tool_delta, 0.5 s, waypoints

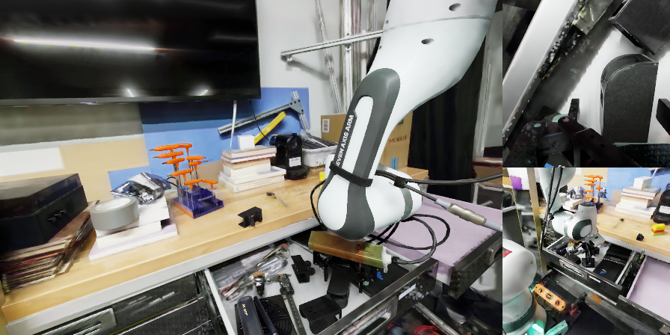R 203 423 434, 1 100 0, -85 1 52, 73. Camera 657, -2 23 97, 100 7 0

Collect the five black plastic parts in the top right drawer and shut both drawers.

R498508508500501499457
